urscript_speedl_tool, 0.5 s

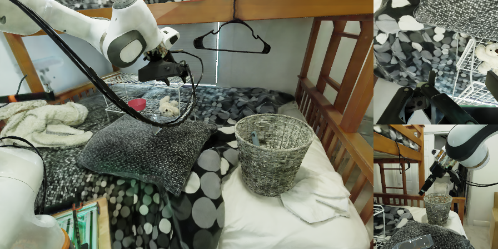R -53 216 740, 29 79 54, -95 17 25, 70. Camera 623, -3 49 87, 100 5 0

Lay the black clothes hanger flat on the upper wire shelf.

speedl(in_tool([-0.147, -0.040, -0.097, 0.38, -0.33, 0.38]), a=5)
rq_move(52)
